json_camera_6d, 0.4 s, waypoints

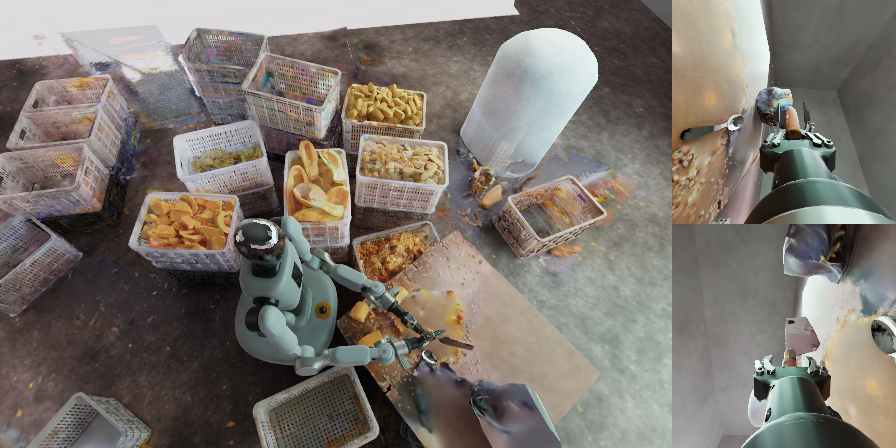R 492 511 1582, 94 -26 21, -3 56 83, 70. L 406 511 1582, 71 60 -38, 4 -56 -83, 31. Camera 1829, 0 -49 -87
{"right": {"position": [0.492, 0.511, 1.582], "rotation": [0.331, 0.787, -0.520, -0.030, 0.560, 0.828], "gripper": 0.070}, "left": {"position": [0.406, 0.511, 1.582], "rotation": [0.707, -0.571, 0.418, 0.035, -0.562, -0.826], "gripper": 0.031}}

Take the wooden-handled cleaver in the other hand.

{"right": {"position": [0.496, 0.509, 1.583], "rotation": [0.332, 0.786, -0.522, -0.030, 0.562, 0.827], "gripper": 0.030}, "left": {"position": [0.406, 0.511, 1.582], "rotation": [0.704, -0.573, 0.420, 0.033, -0.563, -0.826], "gripper": 0.000}}
